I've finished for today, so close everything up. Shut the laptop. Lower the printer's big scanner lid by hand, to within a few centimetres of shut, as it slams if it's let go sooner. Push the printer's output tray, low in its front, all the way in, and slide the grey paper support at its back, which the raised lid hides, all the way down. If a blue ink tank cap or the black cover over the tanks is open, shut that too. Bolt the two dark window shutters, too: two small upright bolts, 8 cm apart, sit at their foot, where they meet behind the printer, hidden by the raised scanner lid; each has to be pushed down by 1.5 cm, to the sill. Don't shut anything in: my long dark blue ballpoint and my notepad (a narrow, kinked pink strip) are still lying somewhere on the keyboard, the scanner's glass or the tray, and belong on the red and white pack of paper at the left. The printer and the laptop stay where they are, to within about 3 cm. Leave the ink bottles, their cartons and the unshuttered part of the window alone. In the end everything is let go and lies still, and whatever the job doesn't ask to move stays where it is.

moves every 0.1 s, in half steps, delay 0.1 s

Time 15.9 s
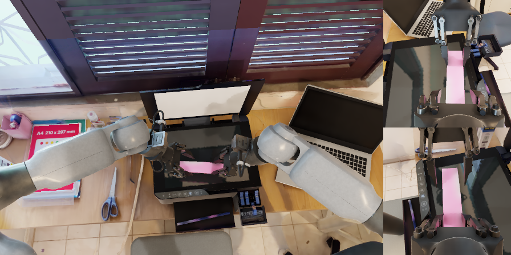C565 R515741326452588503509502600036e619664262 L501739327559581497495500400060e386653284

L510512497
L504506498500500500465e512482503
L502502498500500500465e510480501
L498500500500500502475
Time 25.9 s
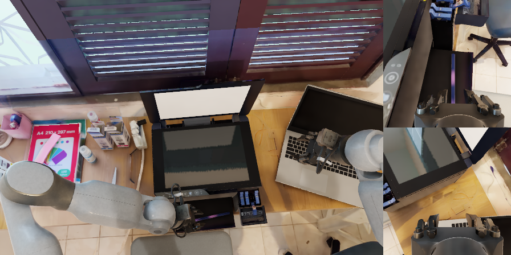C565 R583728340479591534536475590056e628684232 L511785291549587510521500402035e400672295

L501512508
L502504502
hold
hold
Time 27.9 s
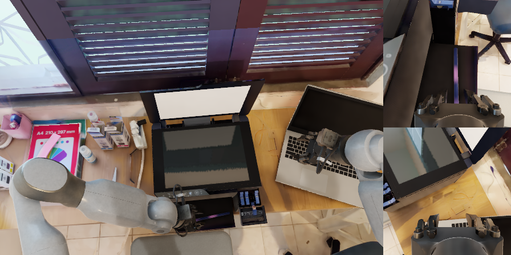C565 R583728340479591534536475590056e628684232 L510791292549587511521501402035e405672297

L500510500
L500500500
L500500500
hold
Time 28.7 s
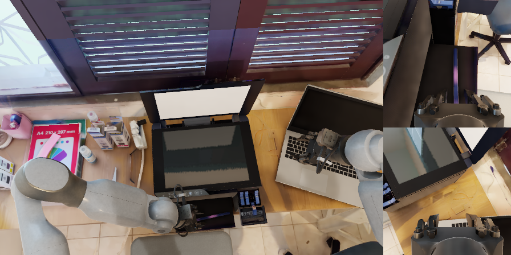C565 R583728340479591534536475590056e628684232 L511791293549587511521501402024e405673298

L498500500500500500477
L500500500500500500494
L500500500500500500494
L500500500500500500494
L498488500
L494476498
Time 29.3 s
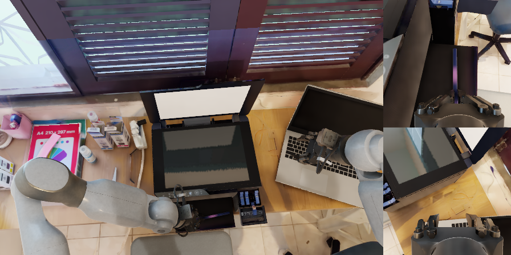C565 R583728340479591534536475590056e628684232 L511791293549587511521501402008e405671297

L494454496
L495442492
L498452496
L498470494
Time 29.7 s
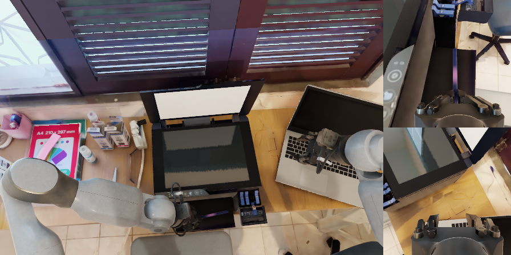C565 R583728340479591534536475590056e628684232 L509783292548587511521501402008e402667296

L500486496
L502494496e506484500
L502498498e508488501
hold
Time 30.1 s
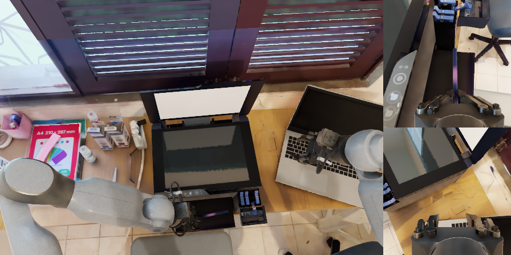C565 R583728340479591534536475590056e628684232 L509780292549587511521501402008e401664295

L502498496
hold
hold
hold
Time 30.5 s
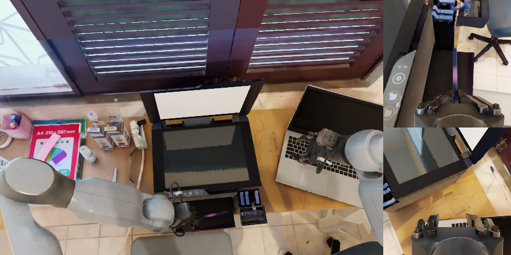C565 R583728340479591534536475590056e628684232 L509780292549587511521501402008e401663294

hold
L476494498
L452490497500498500494
L410480492500494500494
L383470487500494500494
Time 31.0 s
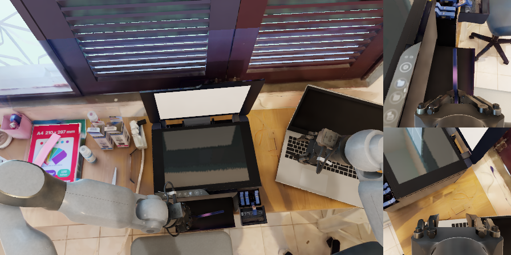C565 R583728340479591534536475590056e628684232 L500778292549586512522501402008e392659288

L369466484498492500494e390442401
L369466484498492500494e393444383
L366470492500490500494
L368472496500488500494
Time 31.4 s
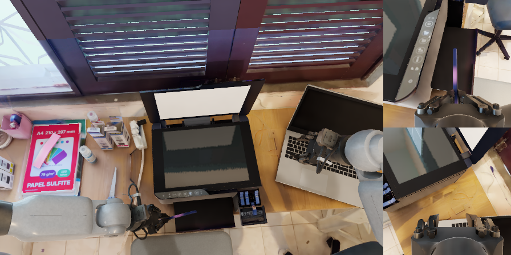C565 R583728340479591534536475590056e628684232 L476772290549586514526501404008e373651270

L368476504500486502494
L369480512500484500494
L368484520500480500494
L366488528500478500494
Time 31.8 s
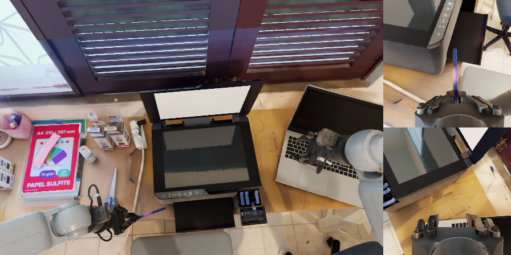C565 R583728340479591534536475590056e628684232 L446766291547587519536500407008e356650236

L365492536500476500494e481508387
L363494541500474500494e501480422
L359496543502474502494
L357498543502474502494
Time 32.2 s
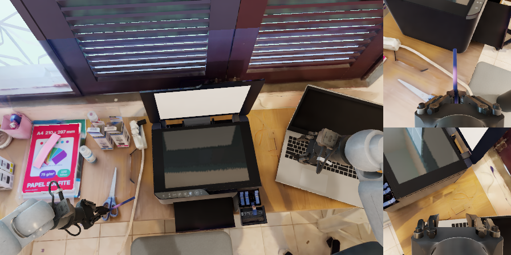C565 R583728340479591534536475590056e628684232 L424765297544586525549500413008e353650218

L357500541500472502494
L355500541500472502494
L359498539500474502494
L359500541500474502494
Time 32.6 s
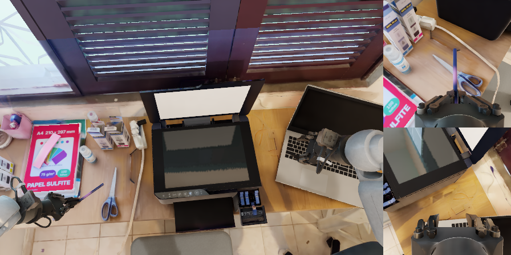C565 R583728340479591534536475590056e628684232 L394764305538586533565500424008e354646213

L373508550500474502494
L386516555500474500494
L410526564500476500494
L423534573500476500494
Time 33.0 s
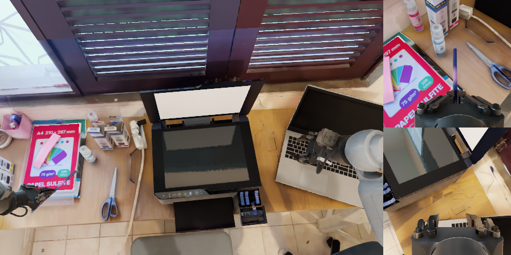C565 R583728340479591534536475590056e628684232 L372767316531587539577501437008e352653216

L447544581500478500494
L454552587500476500494
L466558594500476500494
L472566594498480502494
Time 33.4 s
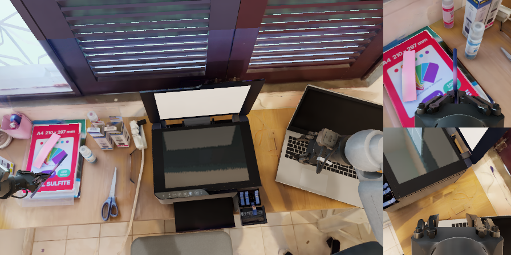C565 R583728340479591534536475590056e628684232 L364776335525586544587500451008e351663229

L477568585498482502494
L475568577498482502494
L479558547498488502494
L484546525500494504494
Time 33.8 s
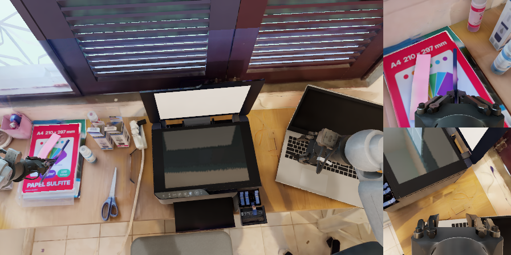C565 R583728340479591534536475590056e628684232 L361788350521586546592499460008e356664249

L487538509
L496532504
L494522502e500520506
L494516500e498516502
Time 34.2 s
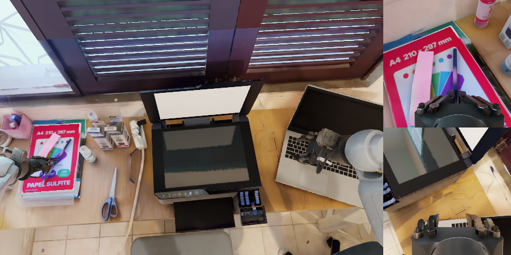C565 R583728340479591534536475590056e628684232 L360793352519587546592501461008e358668254

L494508500500500500521
L496504500500500500521
L498502500500500500517
L498502500500500500505
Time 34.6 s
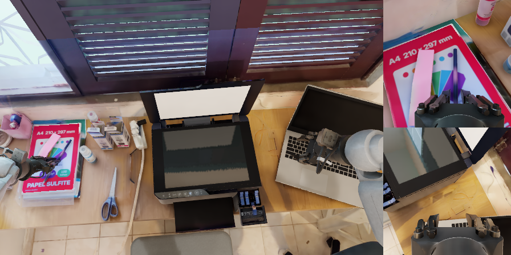C565 R583728340479591534536475590056e628684232 L360794352519586547592501461027e357669254

hold
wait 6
L502480496
L502458492
L517424479504504498473
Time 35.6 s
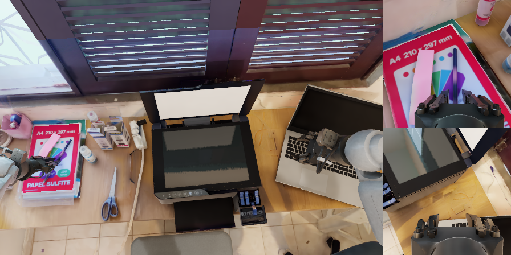C565 R583728340479591534536475590056e628684232 L360791351519587546592501461027e356667250

L534404464504508498473
L570428442508520497483
L599456430514532497500
L616484409514536495500e472548376
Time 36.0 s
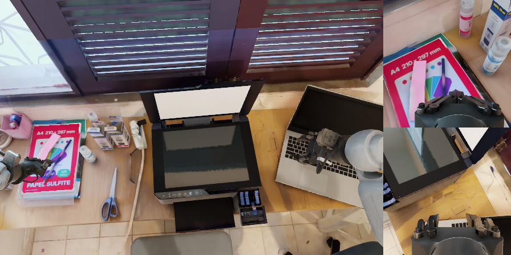C565 R583728340479591534536475590056e628684232 L369777340525584548586504450000e351666232

L622484413516538493500e478576372
L626484414516538493500
L624482416516538493500
L626482416518538493500
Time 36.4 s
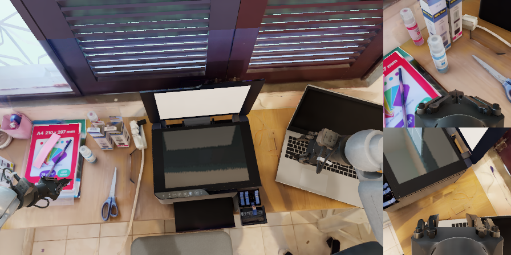C565 R583728340479591534536475590056e628684232 L392776321540579547569508428000e350682207

L619478421520536493500
L617478417518536495500
L616484413516538497500
L618486413516536497500
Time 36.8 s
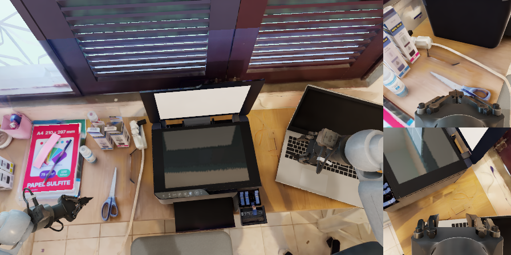C565 R583728340479591534536475590056e628684232 L415773304554571544548517414000e355699188

L616490415514534497500
L617498423512532497500
L617504431510528497500
L618512439508522497500
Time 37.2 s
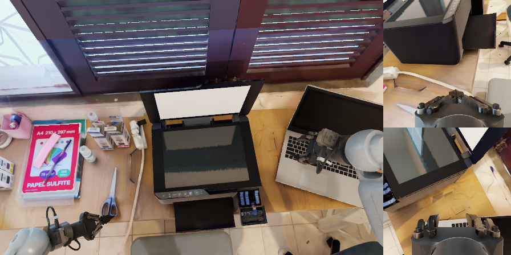C565 R583728340479591534536475590056e628684232 L437774289564567538529525408000e357700183

L620516447508518497500
L621524458506514496500
L619530463502512498500
L618536469500508500500
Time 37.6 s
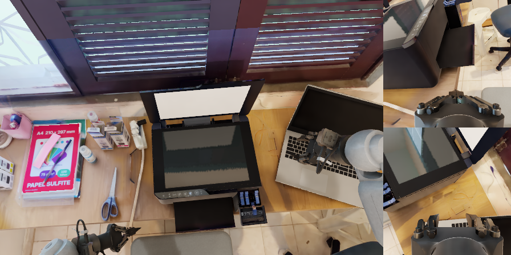C565 R583728340479591534536475590056e628684232 L459780280568565534520529406000e357704190

L623536482
L629534486500502494500
L625536488
L613540489
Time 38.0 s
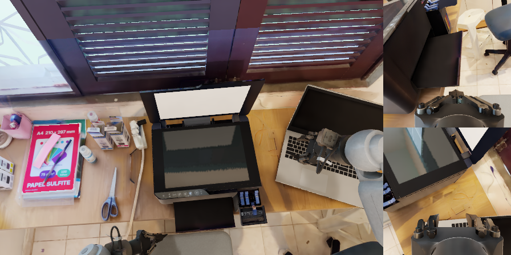C565 R583728340479591534536475590056e628684232 L483788277569564534519529406000e367727193

L605536489e586596503
L571526492e566564496
L544516495
L518508503
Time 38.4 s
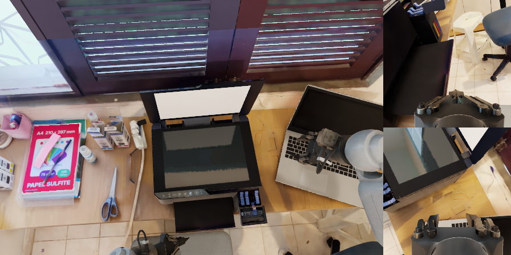C565 R583728340479591534536475590056e628684232 L498794276569564533519529406000e380742193

L508500502
L500498504
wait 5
L499500510502498500500
L497502518502496500500
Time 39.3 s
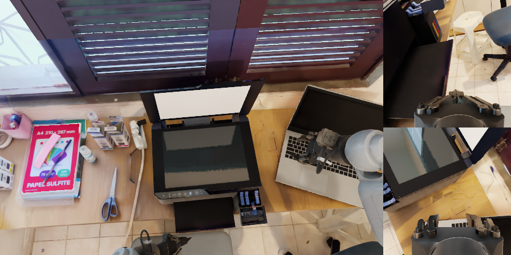C565 R583728340479591534536475590056e628684232 L499794276569564534519529406000e382743193

L496502536504490500500
L493502552506486500500e531520488
L494500556508484499500e539524484
L492500558508484499500
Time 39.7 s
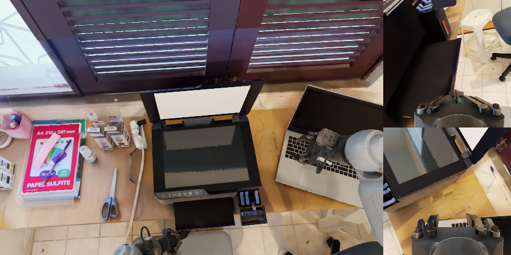C565 R583728340479591534536475590056e628684232 L499794284566562541527532409000e386747193

L492500558508484501500
L490498562508482501500
L490498562508482501500e547524491
L490498562510484501500e553526489
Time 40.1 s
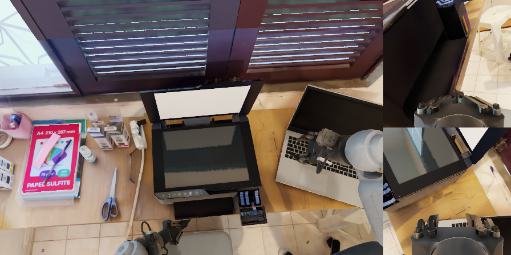C565 R583728340479591534536475590056e628684232 L498794295561560552536537414000e393751192

L492500556508486501500
L493500552506486500500
L492500540506490500500
L492498526504492500500e535510486
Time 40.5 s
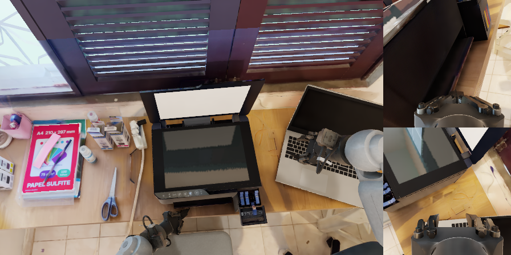C565 R583728340479591534536475590056e628684232 L497794303557558558543540419000e400754191

L493498516e529508486
L496500506
L496500504
L496500504
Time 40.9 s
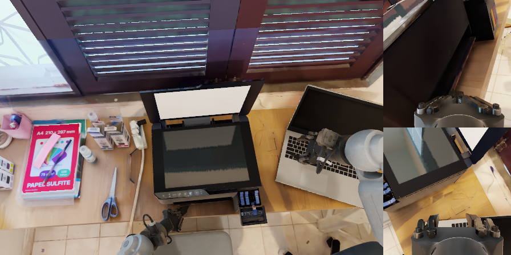C565 R583728340479591534536475590056e628684232 L496794306555557561545541421000e404756190

L496500504
L496500504
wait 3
L500502502
L500502506
L499500508e522506493
L499498508e527506490
L500498506
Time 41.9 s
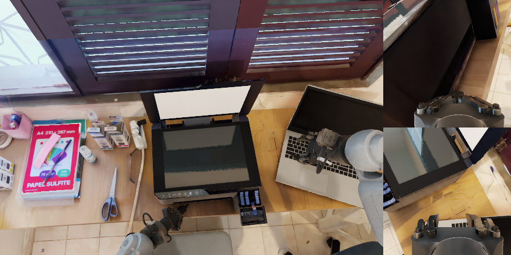C565 R583728340479591534536475590056e628684232 L496794307555557561545541421000e406756190

L499500508
L499500508
L499498508e520506495
L499496512e524506496
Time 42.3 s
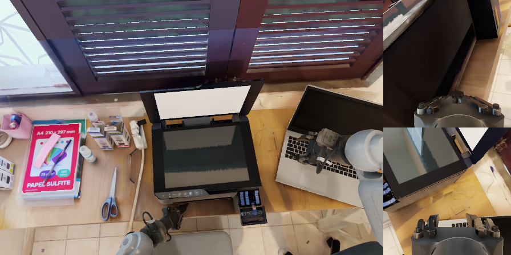C565 R583728340479591534536475590056e628684232 L496795308555558560544540420000e408757189

L499494512
L500500500500500500500
L500500500
hold
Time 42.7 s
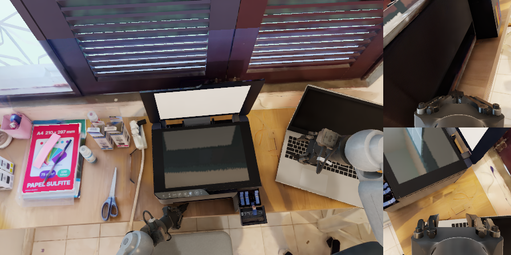C565 R583728340479591534536475590056e628684232 L496795308555558560545540420000e410757188

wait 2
R517498515502500498460 L491490489
R534496530502502496460 L481482479
R564502562504506494460 L463468458
R585506585504508492474 L451458443e474460430
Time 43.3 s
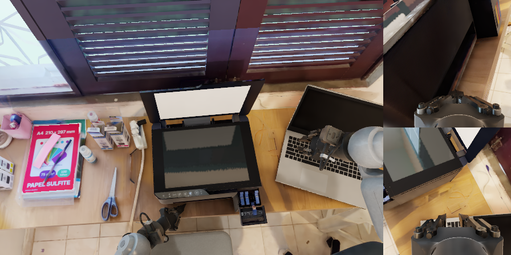C565 R587727345480591537536472589021e628681233 L492793306555558561545541420000e408755185

R598512592505510488487 L431444450496498496540e475452426
R600512594505510486500 L414436461494494494540
R596512594503510488500 L397430476494492494540
R600512596503510488500 L391428479493492492540
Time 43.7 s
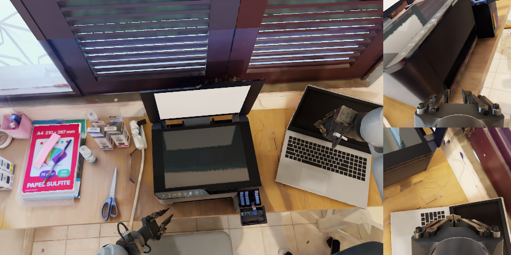C565 R607729367488589543540465585000e625665243 L474781296555558560550535421040e400745171

R600512596503508486500 L385426487495490492540
R598514594503508486500 L385428487494490494538e489456455
R596512596505510488500 L385432487492488494522e499464460
R596512598505510488500 L382432489493488492510
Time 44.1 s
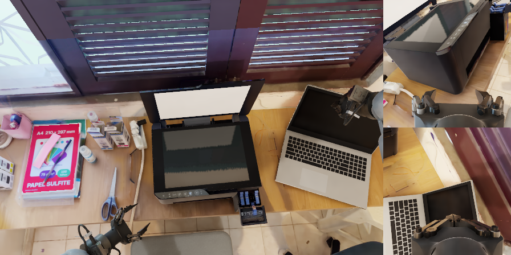C565 R623730384495588546541459582000e619656257 L454768294555557561557529423084e396736164

R588518594505508488500 L380436488493484492500
R581522589503506488500 L376438490493480492500
R554540568501506492500 L374444492491476489500
R529556550500504494500 L372448496491472489500
